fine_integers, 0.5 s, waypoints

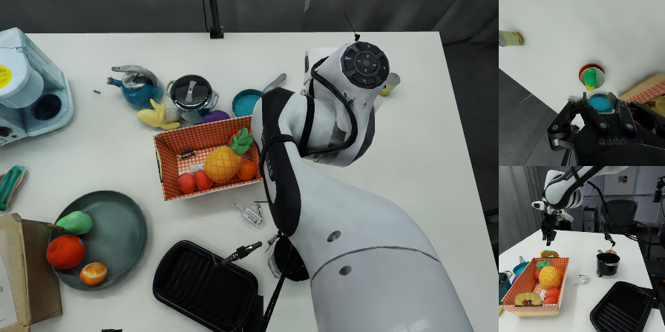R 771 -169 129, 29 4 -96, -66 73 -17, 55. Camera 450 0 782, 29 -3 -96, -11 -99 0
77133,-16875,12890,-10563,26482,-1089,5517

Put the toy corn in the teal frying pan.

78652,-17693,12582,-10893,26222,-81,5773
